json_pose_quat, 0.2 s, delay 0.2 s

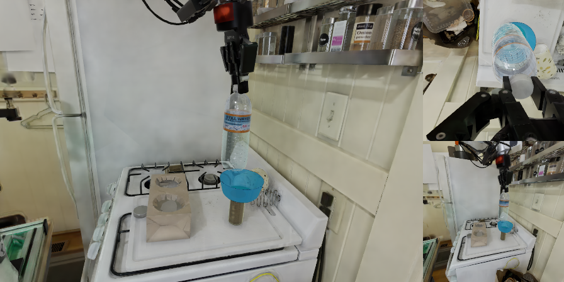R 559 -108 450, 18 -4 -98, 17 99 -1, 28. Camera 265 -541 501, 44 83 -33, 89 -45 5
{"arm": {"position": [0.559, -0.108, 0.450], "rotation": [0.092, 0.083, 0.992, -0.013], "gripper": 0.028}}

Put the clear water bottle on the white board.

{"arm": {"position": [0.507, -0.126, 0.432], "rotation": [0.087, 0.072, 0.994, -0.010], "gripper": 0.000}}
